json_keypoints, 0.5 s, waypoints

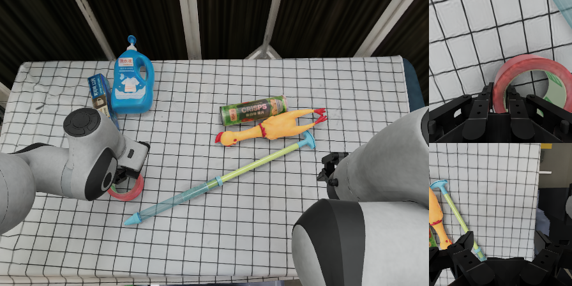R 331 -246 310, 0 -1 -100, -100 -2 0, 85. L 470 220 34, 0 1 -100, -96 27 0, 15. Camera 241 -44 852, 36 2 -93, 2 -100 -1
{"right": {"points": [330.7, -245.0, 430.0, 383.2, -245.1, 310.0, 278.3, -246.7, 310.0]}, "left": {"points": [469.7, 219.2, 154.0, 452.7, 225.0, 34.0, 486.5, 215.4, 33.9]}}

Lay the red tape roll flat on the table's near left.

{"left": {"points": [468.6, 218.5, 153.1, 459.0, 221.5, 33.1, 478.3, 216.2, 33.1]}}
